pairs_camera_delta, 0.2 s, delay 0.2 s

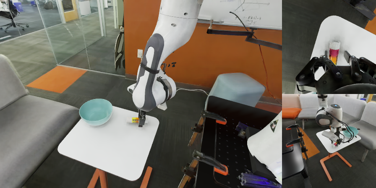R -3 147 778, -10 79 61, 2 62 -79, 57. Camera 610, 4 -79 -61

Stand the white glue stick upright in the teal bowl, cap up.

position x=-3 y=-4 z=-3 rotation rx=+0.0 ry=+2.4 rz=-2.4 grip=-1
